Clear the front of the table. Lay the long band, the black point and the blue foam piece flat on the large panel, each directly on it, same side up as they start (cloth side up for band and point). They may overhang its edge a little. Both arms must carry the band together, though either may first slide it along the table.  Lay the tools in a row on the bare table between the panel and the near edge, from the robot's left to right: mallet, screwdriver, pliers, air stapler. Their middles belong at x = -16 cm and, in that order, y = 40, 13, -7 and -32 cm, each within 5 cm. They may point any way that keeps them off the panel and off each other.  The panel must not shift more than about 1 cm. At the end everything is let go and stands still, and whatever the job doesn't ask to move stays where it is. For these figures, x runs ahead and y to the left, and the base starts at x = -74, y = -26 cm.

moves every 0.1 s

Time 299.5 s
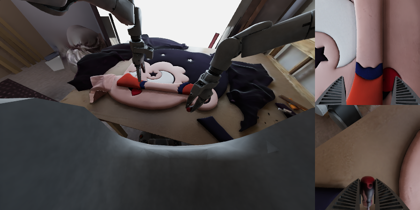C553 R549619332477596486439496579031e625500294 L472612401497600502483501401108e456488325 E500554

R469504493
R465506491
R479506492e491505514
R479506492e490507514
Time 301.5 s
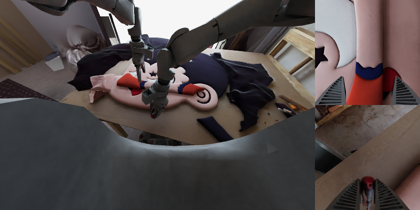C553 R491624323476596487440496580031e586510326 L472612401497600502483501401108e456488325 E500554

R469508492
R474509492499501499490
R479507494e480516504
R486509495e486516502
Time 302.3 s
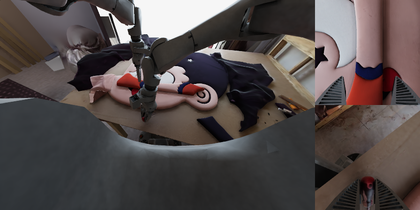C553 R478630320477596486441497580031e573518329 L472612401497600502483501401108e456488325 E500554

R497508499
R499506499
R501507499
R502508500
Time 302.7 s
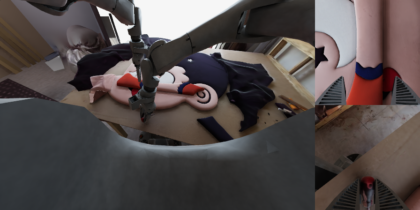C553 R477632320476596486441497580031e572519329 L472612401497600502483501401108e456488325 E500554

R502508500
R502506500500500500526
R502505499500500500526
R502504499500500500523
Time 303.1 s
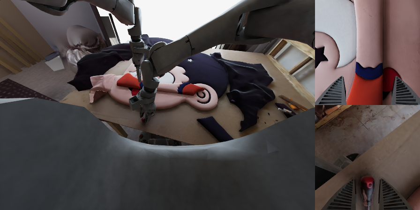C553 R477633320476596486441497581053e572520329 L472612401497600502483501401108e456488325 E500554

R502503498
R502503499
R502503499
R501502499
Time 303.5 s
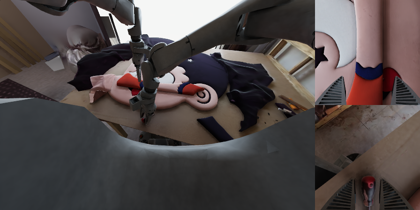C553 R477633320476596486441497580055e572520329 L472612401497600502483501401108e456488325 E500554

hold
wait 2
R503485502
R507470505
R509453509
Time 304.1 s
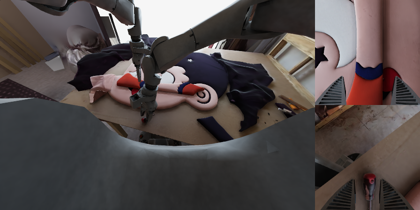C553 R479626321477596486440497580055e574516329 L472612401497600502483501401108e456488325 E500554

R511444511
R509452511
R507462509e510482497
R504479504e506493498
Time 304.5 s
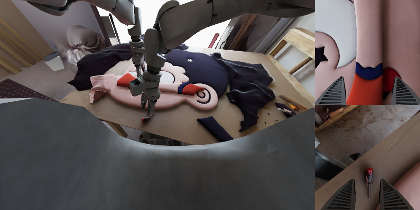C553 R482610323476596486440497580055e579506328 L472612401497600502483501401108e456488325 E500554

R502493503
R500497501
R500497501
R500497501
R499498501
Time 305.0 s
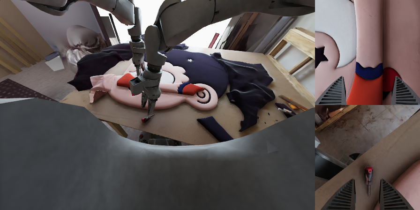C553 R483609324476596486441497580055e580506328 L472612401497600502483501401108e457488325 E500554

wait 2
B501497498
B499492496
B498487495
B496483496
B496480495
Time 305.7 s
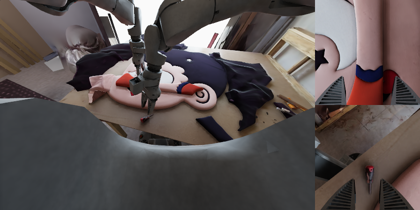C553 R482611322476596486440497580055e579507326 L472614400497600502483501401108e456490324 E500554

B495479495
B495479495
B494479495
B494479494
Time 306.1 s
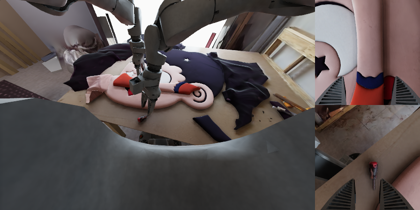C553 R482610326476596486441497581055e580507329 L473613403497600502483501402108e456490327 E500554

B494479494
B493479494
B493479495
B493479495
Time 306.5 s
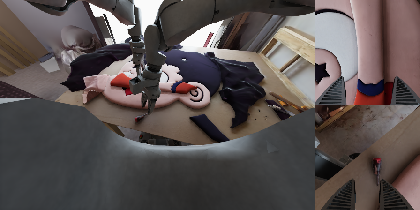C553 R483610323476596486441497581055e580507327 L473613401497600502483501402108e457490325 E500554

B492479494
B492479494
B492479494
B492479495
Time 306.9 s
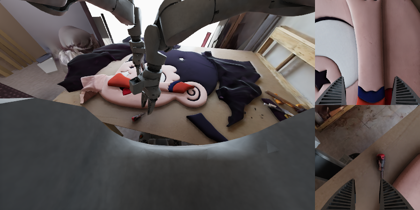C554 R483608321476596486440497580055e580505325 L472611398497600502484501401108e456488322 E500554

B492479495
B492480495
B492480495
B493480494
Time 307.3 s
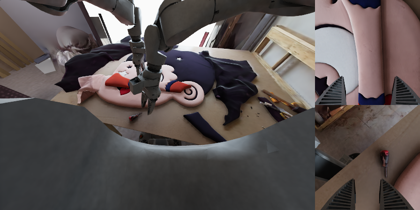C554 R487610324476596486441497581055e584506328 L477613402497600502483501401108e461489326 E500554

B493479494
B493479494
B492479494
B492479495
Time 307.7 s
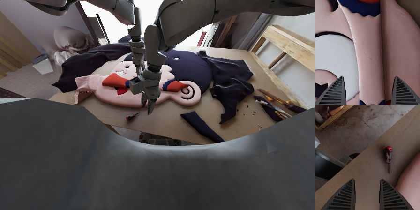C554 R482606322476596486441497581055e579503325 L472609400497600502483501402108e456486324 E500554

B492479495
B492479495
B492479494
B492479494
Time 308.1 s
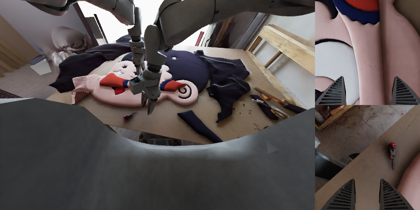C554 R481612322476596486441497581055e578508325 L471615399497600502482501402108e455491323 E500554

B492479494
B492479494
B493479495
B493479495
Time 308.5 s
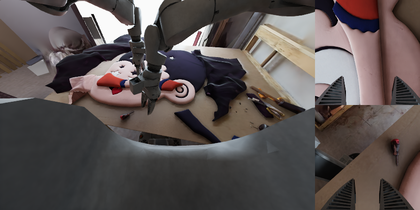C553 R484611323476596486441497581055e581507326 L474614401497600502482501402108e457490325 E500554

B493479495
B492479495
B492479494
B492479494
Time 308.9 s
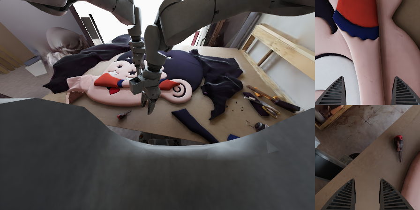C553 R481610323476596486441497581055e578506326 L471613400497600502482501402108e455489324 E500554

B492479494
B492479494
B492479495
B493479495
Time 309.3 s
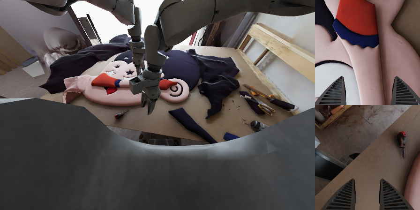C554 R486611319476596487442497581055e583508321 L476614397497600502482501402108e460490321 E500554

B493479494
B493479494
B492479494
B492479495
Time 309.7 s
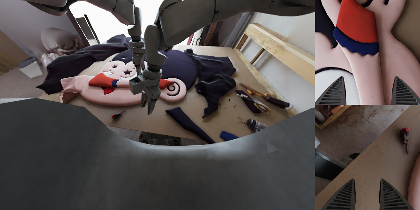C553 R479610320476596486441497581055e576507324 L469614398497600502483501401108e453490322 E500554

B492479495
B492479495
B492479495
B492479494
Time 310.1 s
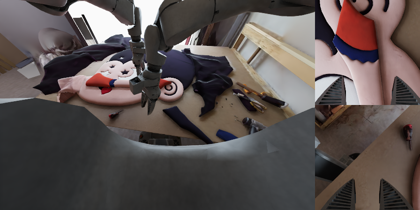C554 R481611321476596486441497581055e578508324 L472614398497600502482501402108e455491323 E500554

B493479494
B493479494
B493479494
B492479495
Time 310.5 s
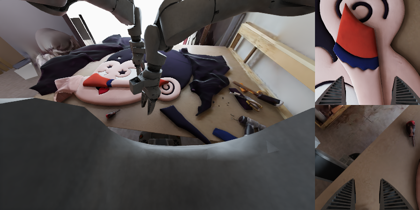C554 R483612322476596486441497580055e580508326 L473615400497600502483501401108e457491323 E500554

B492479495
B492479495
B492479495
B493479494
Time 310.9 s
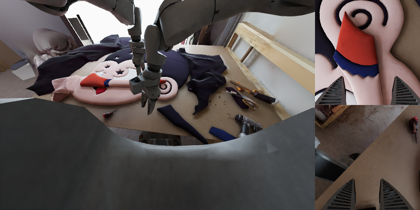C553 R482612324477596486439497579055e579508330 L470615402497600502485501401108e456491325 E500554

B493479494
B493479494
B492479494
B492479495
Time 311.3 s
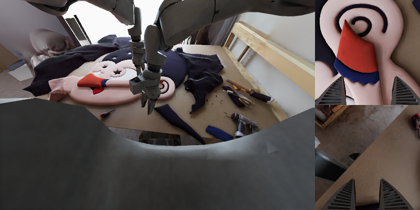C554 R483611320476596486440497580055e580507324 L472614398497600502484501401108e457490321 E500554

B492479495
B492479495
B493479494
B493479494
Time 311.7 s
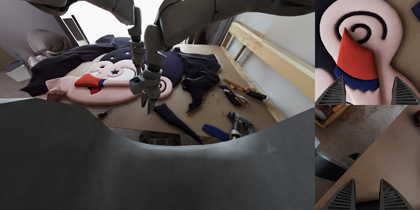C554 R482612323476596486440497580055e579508327 L471615400497600502484501401108e456491324 E500554

B493479494
B492479495
B492479495
B492479495
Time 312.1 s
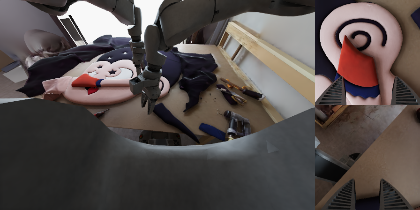C553 R482610324476596486441497581055e579507327 L472613401497600502483501402108e456490325 E500554

B492479494
B493479494
B493479494
B493479495
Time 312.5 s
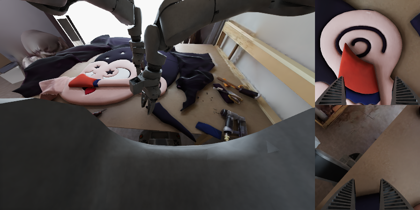C554 R482612323476596487442497581055e579509325 L473615400497600502482501402108e456492324 E500554

B493479495
B492479495
B492479495
B492479494
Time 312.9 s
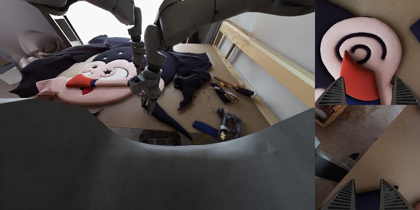C553 R481611323476596486441497581055e578507326 L471614400497600502483501402108e454490324 E500554

B492479494
B494484496
B496489498
B497493499
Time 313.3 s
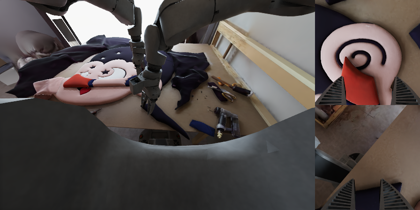C554 R483612320477596486440497580055e580508325 L472615398497600502484501401108e456491321 E500554

hold
hold
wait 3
R514500497501500498500 L506502486500503499500
R528500495502500497500 L512504473500506499500
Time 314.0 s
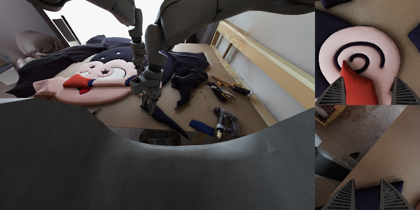C554 R486612319478597487439497579055e582507324 L474616394497600502481502402108e455489320 E500554

R536501495502500497500 L513503467499507500500
R537500496502500497500 L514502467500507500500
R537500496502501497500 L514503467500506500500
R536500496503501497500 L514503466499506500500
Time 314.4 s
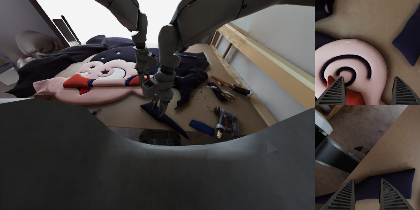C554 R500612317482598489439498579055e591504321 L480618381498600502471501404108e452480317 E500554

R536500496503501497500 L514504467500507500500
R536500496503500497500e526499487 L515504467500507500500
R536500496503500497500e526500486 L515503466500507500500e491490494
R537501492501501496500 L516503467500507500500e491491495
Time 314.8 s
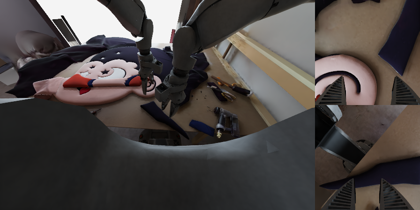C554 R514612315487599493439497579055e601502316 L487620367498600502461501408108e451474314 E500554

R537500493501501497500 L513505468500506500500
R536500495502500497500 L514504468500507500500
R535499494502500497500 L514504467500507500500
R534499493502500497500 L515504467500507500500
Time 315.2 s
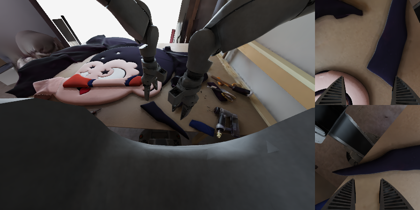C554 R530612313492600496439498579055e611500309 L493622354498600503452502412108e450471312 E500554

R534499493502500497500 L515504466499507500500
R533499493502500498500 L515504466499507500500
R532498494502500498500e526501470 L515505466500507500500
R524497495502500498500 L515505467500507500500e502500500
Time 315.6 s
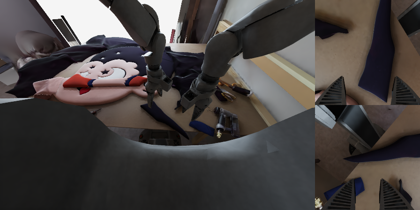C554 R543612311496600499438498579055e620499299 L500624341499600503443502418108e453469311 E500554

R516499495 L512504471500507500500e501502501
R513500497 L508505476500505500500
R509499497501500500500 L507504481500504501500
R506499497 L506504484499503501500
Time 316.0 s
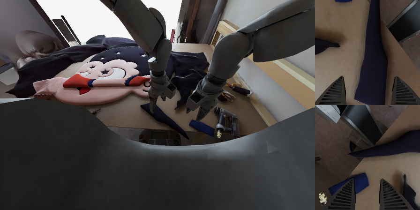C554 R548612311497600501439497579055e624499293 L504625333499600503438502422108e454469311 E500554

R504500497 L505503486499502500500
R501500498 L504503488499502500500
R500501498e498496502 L503502489
R500501497e497496503 L503502491500502500500
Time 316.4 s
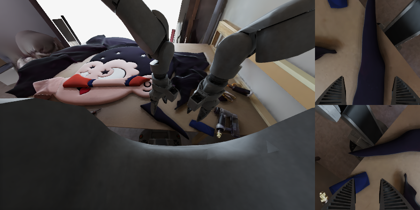C554 R549612311497600501439497579055e625498292 L505626329499600503435502424108e455469311 E500554

L503502491
R500501498 L503502492
R500501498 L502502492499501500500
R500501498 L502502492
